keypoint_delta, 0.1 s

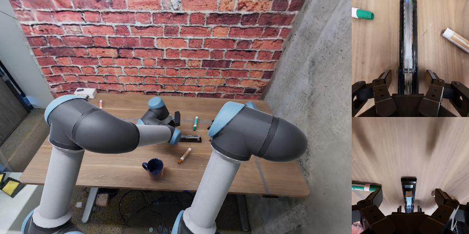R 230 840 682, -64 77 1, -2 0 -100, 85. L 26 872 685, 38 93 -1, -2 -1 -100, 58. Camera 904, 2 72 70, 100 -3 0

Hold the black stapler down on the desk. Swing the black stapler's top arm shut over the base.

R486511500500499498500498498 L464502500521491506519491497
